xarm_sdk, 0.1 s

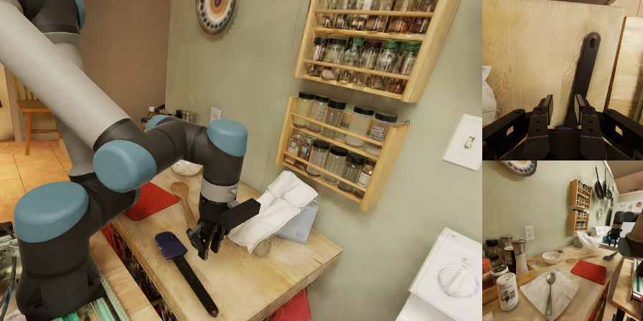R 262 -165 99, 4 6 -100, -100 -7 -5, 28. Camera -90 -532 534, 69 62 -38, 71 -68 17
arm.set_servo_cartesian([262.4, -165.0, 99.4, -177.2, 3.0, -85.7])
arm.set_gripper_position(282)

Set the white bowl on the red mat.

arm.set_servo_cartesian([304.0, -100.0, 103.2, -173.2, 4.8, -72.5])
